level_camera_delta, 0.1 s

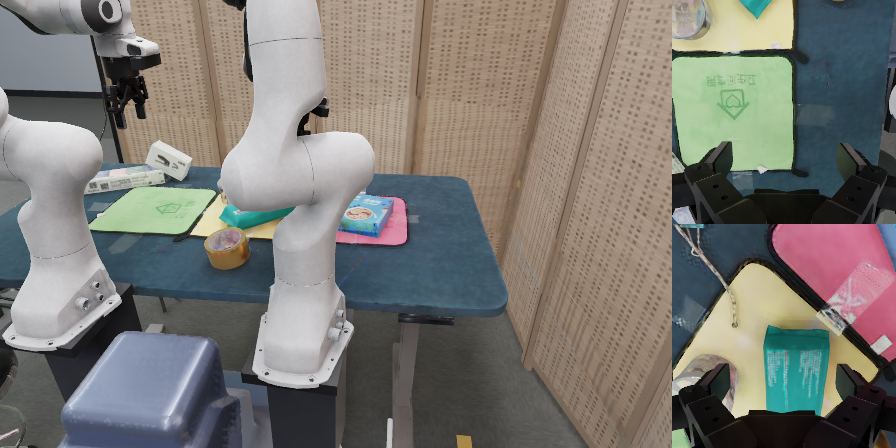R -132 475 1228, -17 98 -7, 57 4 -82, 85. L -503 328 1096, -1 100 -2, -14 -2 -99, 85. Camera 636, 0 49 87, 100 0 0

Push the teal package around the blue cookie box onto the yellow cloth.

R504499489497502497500
